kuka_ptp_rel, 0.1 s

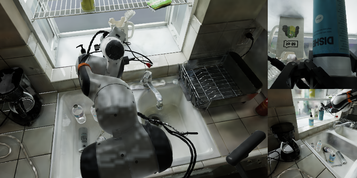R joints 18 18 -12 -97 24 172 -23, 826 86 288, 82 14 -55, -16 99 1, 62. Camera 61 36 885, 59 -7 -80, -13 -99 -1

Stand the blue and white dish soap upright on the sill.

PTP_REL {A1 -1.19, A2 0.64, A3 1.66, A4 -0.71, A5 0.92, A6 1.53, A7 -1.33}
GRIP(45.0)
